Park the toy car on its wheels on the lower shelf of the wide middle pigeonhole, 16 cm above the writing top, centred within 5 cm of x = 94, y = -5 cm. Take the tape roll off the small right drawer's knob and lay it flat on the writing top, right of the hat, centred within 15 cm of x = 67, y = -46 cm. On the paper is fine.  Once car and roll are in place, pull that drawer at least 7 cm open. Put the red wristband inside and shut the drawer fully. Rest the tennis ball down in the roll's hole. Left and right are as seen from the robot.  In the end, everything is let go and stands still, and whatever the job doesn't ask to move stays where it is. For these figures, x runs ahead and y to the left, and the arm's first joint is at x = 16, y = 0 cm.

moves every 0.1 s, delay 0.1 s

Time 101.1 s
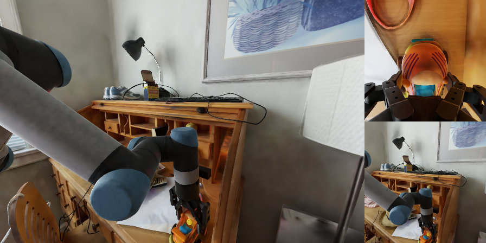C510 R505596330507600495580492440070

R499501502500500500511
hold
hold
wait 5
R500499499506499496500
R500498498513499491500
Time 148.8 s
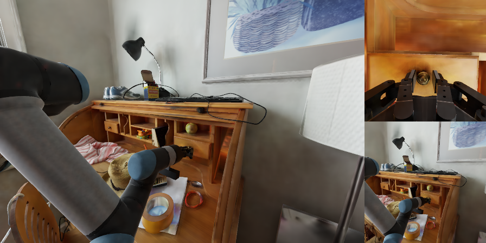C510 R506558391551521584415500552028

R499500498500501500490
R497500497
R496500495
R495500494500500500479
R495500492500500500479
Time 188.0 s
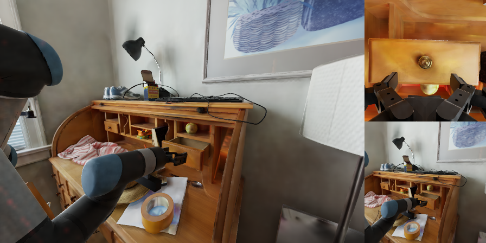C510 R493552369551522583415500552085

R500502500
hold
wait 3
R503499505
R506499510
R509500515
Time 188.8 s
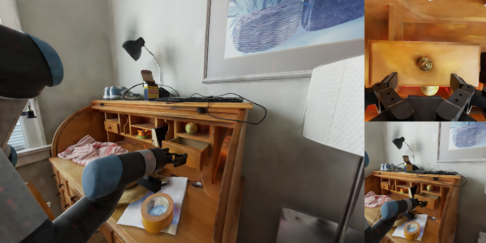C510 R494552369551522583415500552085

R511500519
R512500522
R512500523
R512500522
R512500522
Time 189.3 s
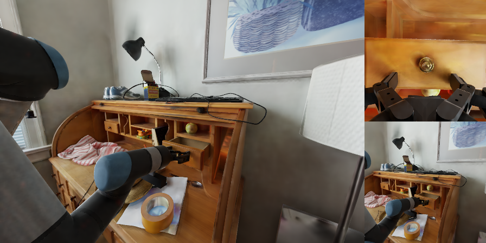C510 R497552374551522583415500553085

R512500523
R512500523
R512501523
R512501523
R512501523
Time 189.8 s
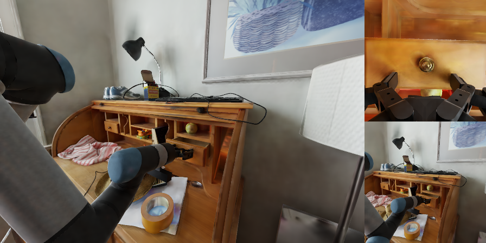C510 R501552380551522583415500553085

R511501522
R509501518
R508501517
R507501515
R507501515
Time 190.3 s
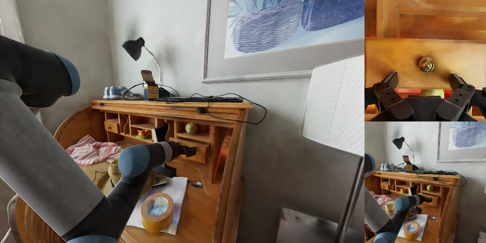C510 R504552385551521583415500553085

R507501514
R506501514
R506501513
R505501512
R505501511
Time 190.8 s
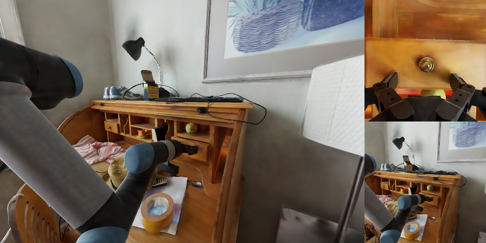C510 R506552389551521583415500553085

R504501510
R504501509
R503501509
R503501508
R502501507
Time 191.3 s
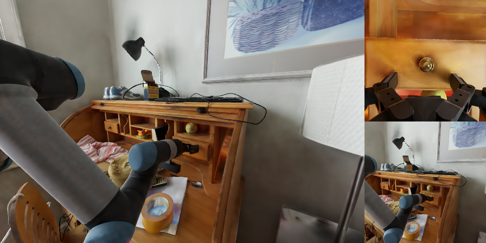C510 R507552391551521583415500553085

R502501507
R502501506
R502501506
R502501506
R502501506
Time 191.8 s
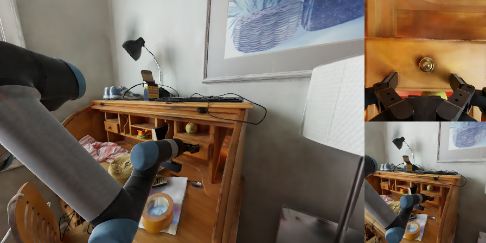C510 R508552392551521583415500553085

R501501506
R501501506
R501501506
R501501506
R502501506
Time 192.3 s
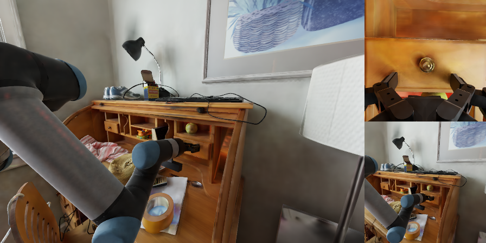C510 R509552393551521583415500553085

R501501506
R501501505
R500501504
R500501503
R499501503
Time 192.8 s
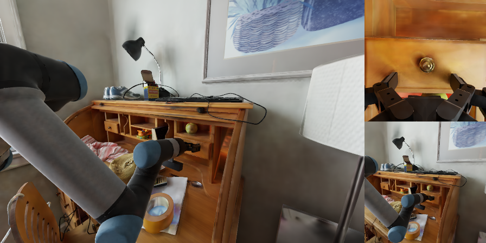C510 R509552394551521583415500553085

R499501503
R499501503
R499501502
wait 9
R492482497503500499500
R478450489506500497500
R470433485507500496500
R473438485506500496500
R480453488504500496500
R488471492503500497500
R494483494
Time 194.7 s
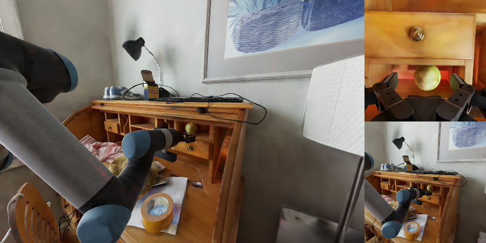C510 R503539392552516584415499553085

R497489496
R498492496
R499494497
R499496497
R500498498
